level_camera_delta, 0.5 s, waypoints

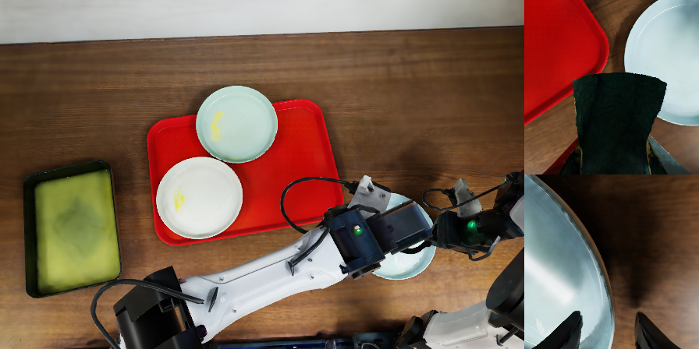R 363 881 198, -32 95 2, 94 32 -11, 33. L 151 747 184, 12 92 38, 92 5 -40, 37. Camera 909, 0 93 36, 100 0 0

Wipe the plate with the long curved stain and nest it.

R433445548507482500501 L373495492504449497495
